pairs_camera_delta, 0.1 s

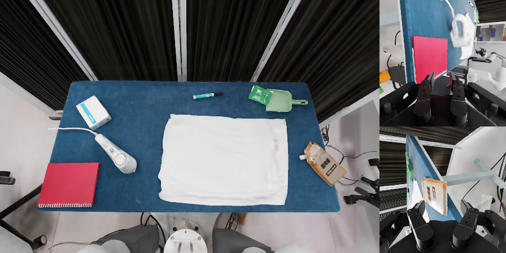R 664 228 787, -57 -38 73, 32 71 62, 68. L -634 188 704, 86 18 47, 50 -33 -80, 30. Camera 858, 1 -38 -93

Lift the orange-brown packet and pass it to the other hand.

R: position x=+5 y=-8 z=+9 rotation rx=+5.0 ry=-1.4 rz=+0.6 grip=+1 | L: position x=+0 y=+0 z=+0 grip=+1
